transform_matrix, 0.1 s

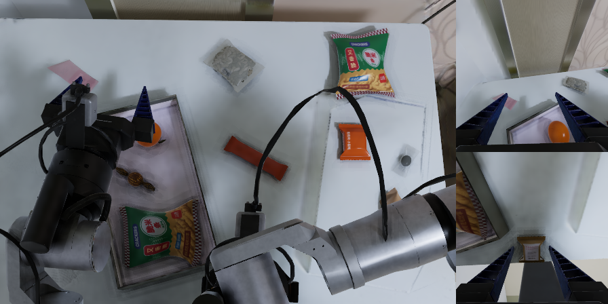R 231 6 20, 14 -1 -99, -4 -100 0, 75. L 534 232 107, 95 -12 -28, -13 -99 -3, 103. Camera 189 38 913, 28 0 -96, 2 -100 0
right matrix: 0.989 -0.040 0.140 0.231 -0.039 -0.999 -0.006 0.006 0.140 0.001 -0.990 0.020; gripper: 0.075
left matrix: 0.277 -0.134 0.951 0.534 -0.063 -0.991 -0.122 0.232 0.959 -0.026 -0.283 0.107; gripper: 0.103

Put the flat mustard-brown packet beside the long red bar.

right matrix: 0.990 -0.038 0.139 0.229 -0.037 -0.999 -0.006 0.006 0.139 0.000 -0.990 0.014; gripper: 0.070
